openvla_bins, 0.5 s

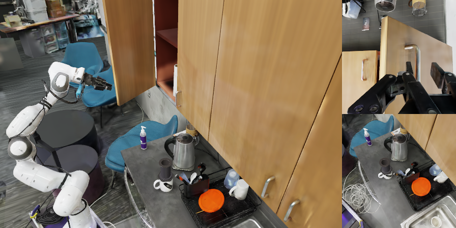R -376 -164 1523, 88 30 36, -14 -56 82, 35. Camera 1341, 0 -82 -57

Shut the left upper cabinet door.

156 126 130 128 128 128 87
